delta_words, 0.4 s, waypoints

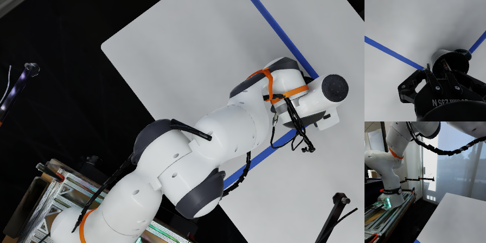R 379 1454 191, 0 100 0, 38 0 93, 33. Camera 1533, 1 100 10, 100 -1 0

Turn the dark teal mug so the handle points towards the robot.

R left 2 down 1 near 2 tipaway 0 close 33
